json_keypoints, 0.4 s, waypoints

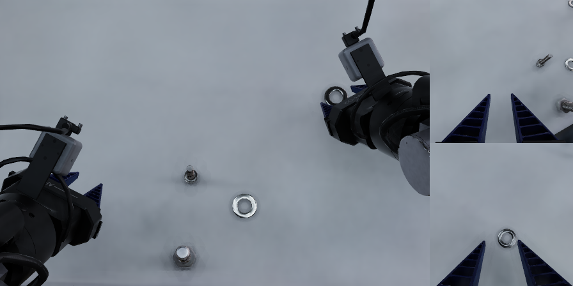R 468 -169 44, 54 34 -77, 52 -85 -1, 52. L 318 179 101, 57 -26 -78, -42 -91 0, 34. Camera 144 6 893, 28 1 -96, 3 -100 0
{"right": {"points": [403.4, -209.8, 136.2, 449.6, -138.8, 44.0, 486.9, -200.0, 43.4]}, "left": {"points": [250.3, 211.0, 194.9, 307.1, 154.7, 101.4, 329.9, 203.8, 101.4]}}

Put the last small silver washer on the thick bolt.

{"right": {"points": [407.9, -213.0, 129.6, 455.1, -143.6, 36.6, 491.6, -205.2, 36.7]}, "left": {"points": [245.8, 244.8, 212.7, 307.2, 192.6, 119.8, 326.2, 243.4, 119.6]}}
